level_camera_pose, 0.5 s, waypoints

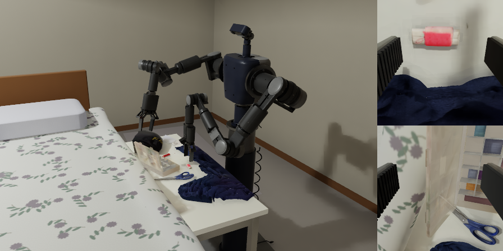R -230 653 1721, -18 96 -21, 66 28 70, 66. L -1 824 1736, -2 100 1, -39 -2 92, 66. Camera 879, 0 34 94, 100 0 0
R443663680482596479566528570066 L500706684498600501461498592066

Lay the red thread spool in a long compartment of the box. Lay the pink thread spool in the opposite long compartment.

R457697706494600493572509569068 L501707683500600500463500593068
